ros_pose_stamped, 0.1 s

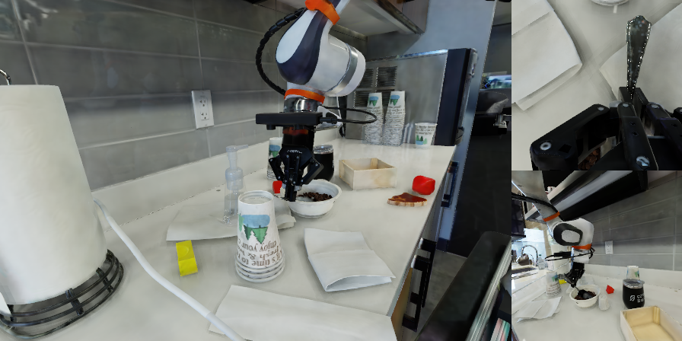R 418 179 72, -11 33 -94, 95 30 -1, 8. Camera 44 558 302, 76 -58 -30, -62 -79 -6
pose: {position: {x: 0.4180, y: 0.1793, z: 0.0724}, orientation: {x: -0.582, y: -0.794, z: -0.100, w: 0.145}}
gripper: {position: 0.0080}

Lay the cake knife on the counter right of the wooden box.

pose: {position: {x: 0.4150, y: 0.1775, z: 0.0848}, orientation: {x: -0.582, y: -0.795, z: -0.100, w: 0.141}}
gripper: {position: 0.0000}
